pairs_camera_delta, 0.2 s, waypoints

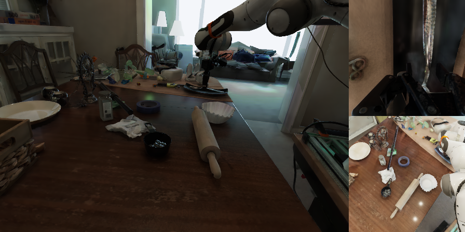R 180 -165 1123, -6 91 41, -25 38 -89, 46. Camera 326, 6 -91 -41

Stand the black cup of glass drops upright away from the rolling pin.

position x=+0 y=-1 z=-3 rotation rx=-0.1 ry=-0.1 rz=-0.1
